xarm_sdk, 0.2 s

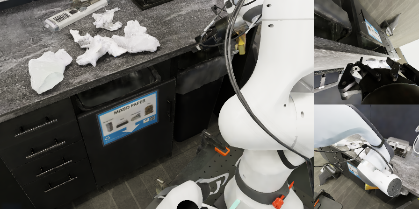R 494 -344 34, 60 50 -63, -48 85 21, 88. Camera -95 453 812, 46 -47 -75, -71 -70 0
arm.set_servo_cartesian([493.8, -343.8, 34.1, 161.4, 48.4, -164.5])
arm.set_gripper_position(850)

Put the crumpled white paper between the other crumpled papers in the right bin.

arm.set_servo_cartesian([536.3, -311.2, 69.1, 171.5, 40.4, -144.7])
